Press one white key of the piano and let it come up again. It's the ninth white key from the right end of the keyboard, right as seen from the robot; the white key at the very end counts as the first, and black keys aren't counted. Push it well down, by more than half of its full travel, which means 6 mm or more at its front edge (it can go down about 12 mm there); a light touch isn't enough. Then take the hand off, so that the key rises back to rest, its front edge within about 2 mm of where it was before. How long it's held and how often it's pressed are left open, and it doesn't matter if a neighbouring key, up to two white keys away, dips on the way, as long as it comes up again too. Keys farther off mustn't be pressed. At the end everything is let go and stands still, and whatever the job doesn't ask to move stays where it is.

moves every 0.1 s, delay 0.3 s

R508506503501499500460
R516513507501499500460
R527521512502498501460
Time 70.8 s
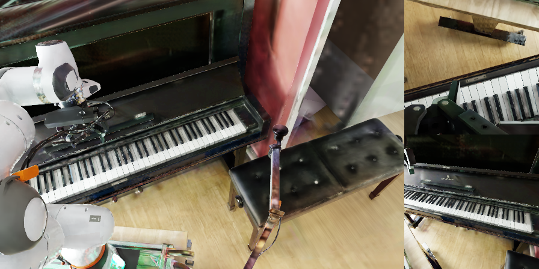C554 R407719393507596474401503484088e408629293

R536527516503497501460
R540530518503497501460
R541531519503497501460
R540531519502496501460
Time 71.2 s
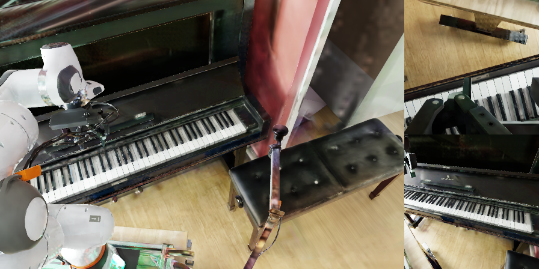C554 R410722394507597475401503483061e408628295

R539529519502496501463
R540529520503496501472
R540529521503496500482
R540529521503496500491
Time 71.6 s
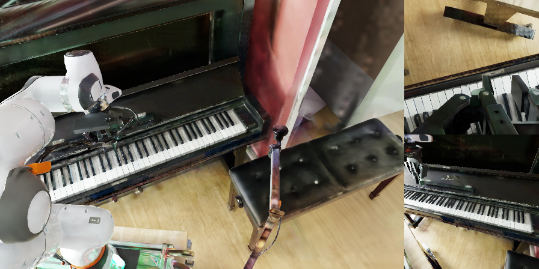C554 R421731399506597478402502481023e409626300

R540529521503496500500
R540530522503496500500
R540529522502496500500
R541528524502496500500
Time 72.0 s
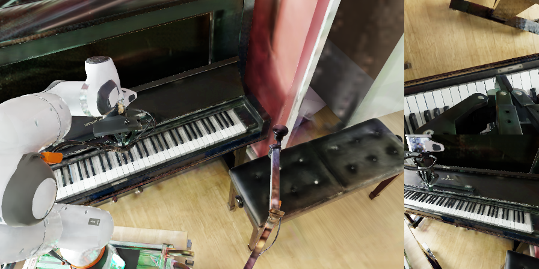C554 R431739404505598481402501478000e410625309

R542527526502496500500
R543526528502496500500
R544526529502496500500
R544526529502496500500
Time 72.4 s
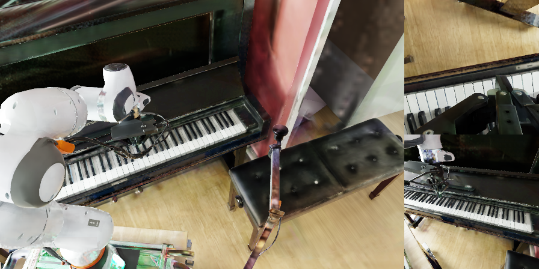C554 R440747408505598483403501476000e412624317

R543526529503496500500
R542527530503496501500
R541527531503496501500
R541526532503497501500
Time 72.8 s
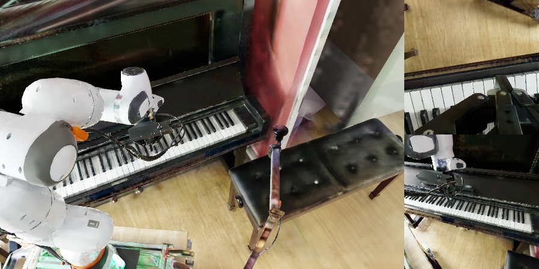C554 R450754414504599486404500473000e415624328

R541526533503497501500
R542527534503497501500
R541527534503497501500
R542527534503497501500
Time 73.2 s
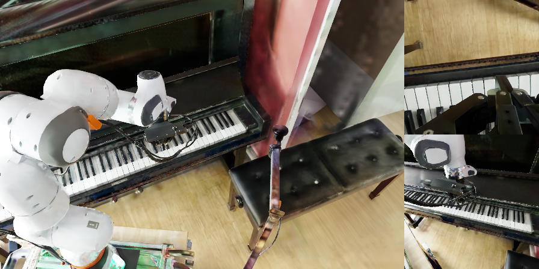C554 R462763421504599489405500469000e418627342

R542527535503496501500
R541526535503496501500
R541526537503496501500
R540526538504496501500
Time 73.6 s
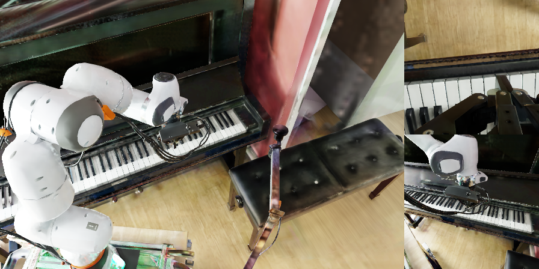C554 R472770429503600491406499467000e422632354

R539525539504497501500
R538525540504497501500
R538525541504497501500
R536523540504496501500
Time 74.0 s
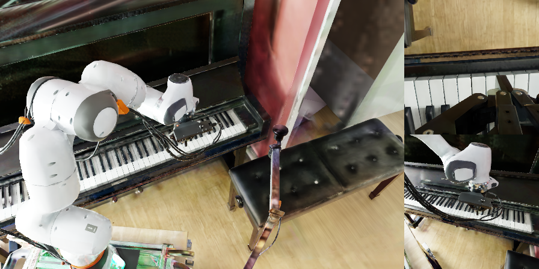C554 R482777436502600493407499464000e427639365

R528518533504497501500
R524515530503498501500
R521512527503498501500
R519509525503498501500
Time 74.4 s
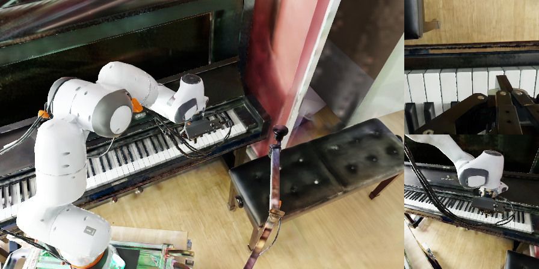C554 R490783444501600495408499461000e432646372

R514506520502498501500
R512505517502499502500
R510504516502499502500
R510504515502499502500
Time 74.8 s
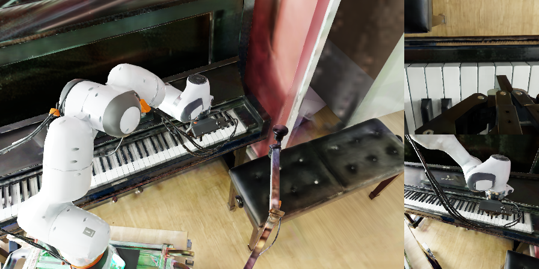C554 R497788450502600497409501460000e436652377

R509504514502499502500
R508503512501499502500
R507502512501499503500
R507502512501499503500
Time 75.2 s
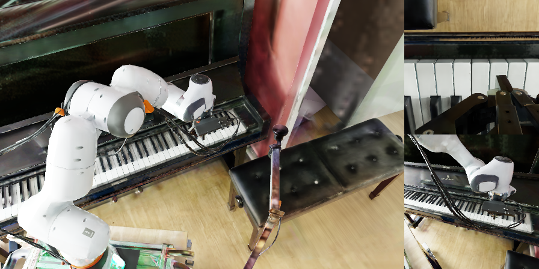C554 R499789453502600498409501459000e438655379

R507501512501499503500
R506501510
R504500508
R502499507
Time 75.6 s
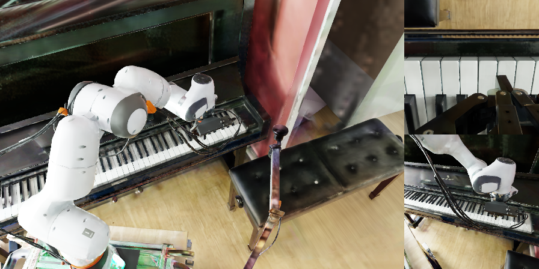C554 R501790455502600499409501459000e439657380

R501499506
R501498506
R501498506
R502498505
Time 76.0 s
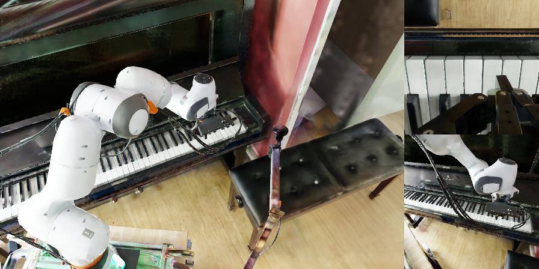C554 R501791456502600499409501458000e439658380

R502499503
hold
hold
hold
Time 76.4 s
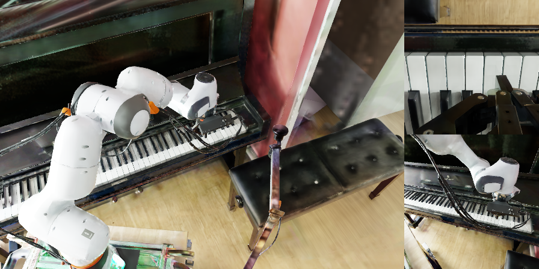C554 R501790457500600499409500458000e440658380

hold
hold
hold
R501503499
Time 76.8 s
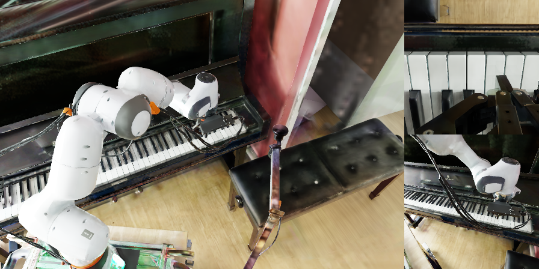C554 R502790457499600499409499458000e441659380

R501505499
R502507499
R503509500
R504510501
R505510502
R504510502
R504510503
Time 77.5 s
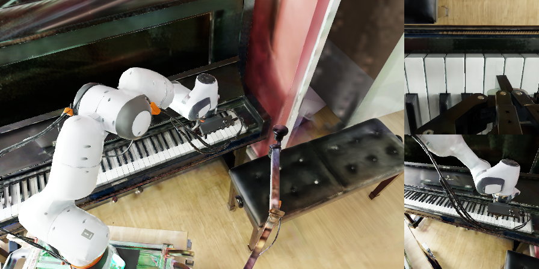C554 R502792457499600499409498458000e441660381

R503509503
R503510503
R503510504
R504510504502500498500
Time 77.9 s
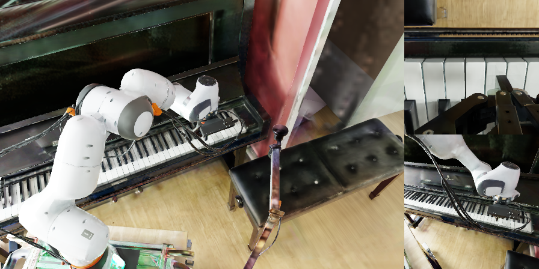C554 R502795456498600498409498458000e442661382

R504510504503500498500
R505511504503500498500
R504510504503500498500
R504510504502500498500
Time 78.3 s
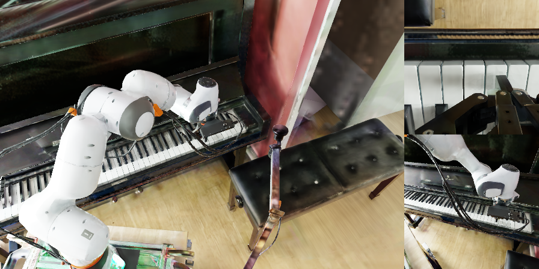C554 R502797456498600497409497458000e442663382

R504511504502500498500
R504512504
R504513504502500498500
R503513504
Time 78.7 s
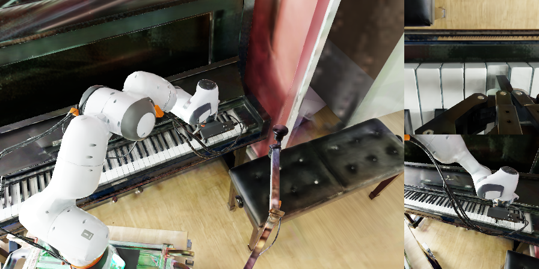C554 R502800456498600498409497458000e443664383

R503515503
R503518503
R500500500500500500500
hold
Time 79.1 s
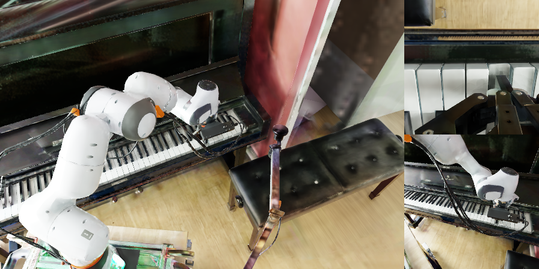C554 R502800456498600498409498458000e443665383

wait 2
R500483499
R500466499
R501445496
R502429491
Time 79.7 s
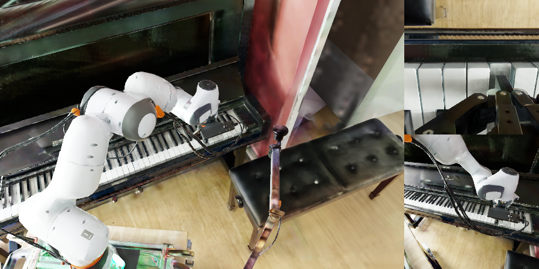C554 R502800457498600498409498458000e443665383

R504431485499500499540
R504439479499500499540
R501462478499500499540
R499481480498500498540
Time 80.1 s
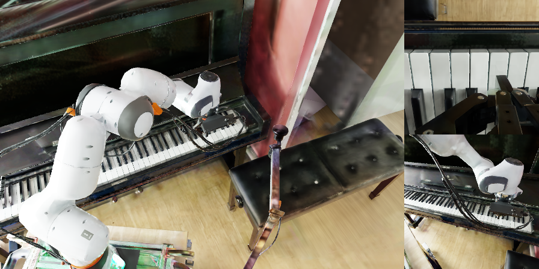C554 R503788459497600499409497458001e442659380

R497494482498499498540
R497499485498499498540
R497499488498499498540
R498497490498499498540
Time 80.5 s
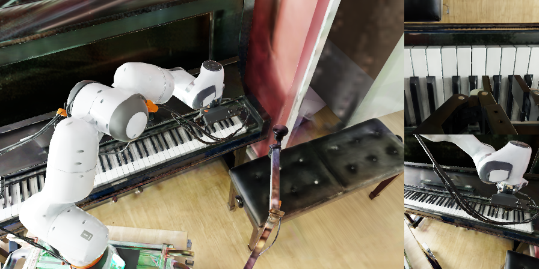C554 R504776456497600500409497459034e440653375

R499496492499500498531
R499496495500500498522
R500497497500501499513
hold
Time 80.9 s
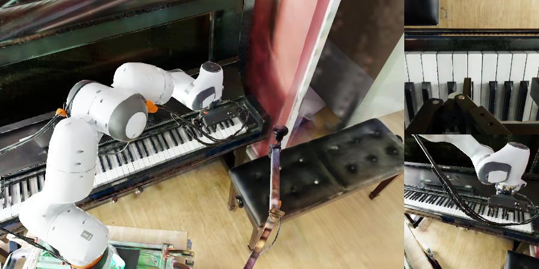C554 R504776454497600498409496458070e440652375

hold
R501502502
R501502502
R501502502
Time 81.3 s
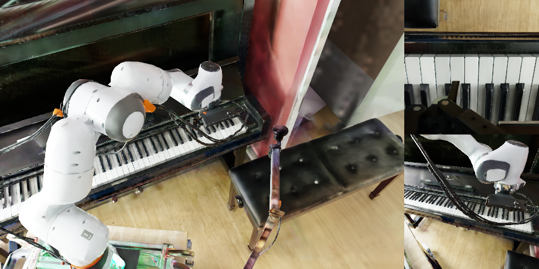C554 R503775453497600497410497457088e439650374

R501501502
R501501502
R501501501
R501501501
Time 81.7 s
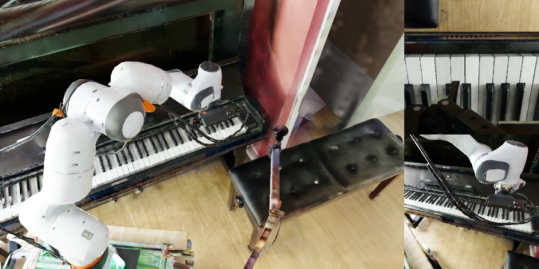C554 R503775453498600498409497458088e439650374

R501501501
R501501501
R501501501
R501501501
R501501501
R501501501
R501501501
R501501501
R501501502
R501501502
R501500502
R501500502
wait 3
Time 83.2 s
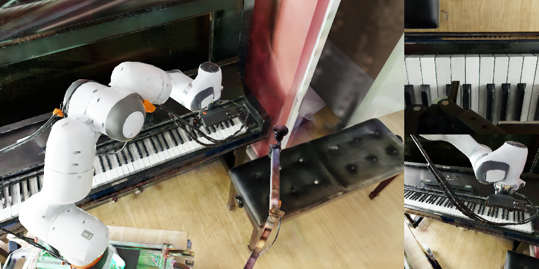C554 R503776453498600498409497458088e439651374

hold
hold
hold
hold
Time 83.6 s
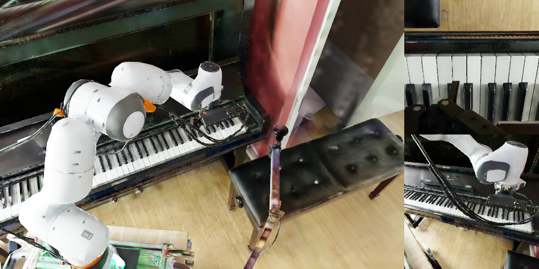C554 R504776453498600498409497458088e439651374

done
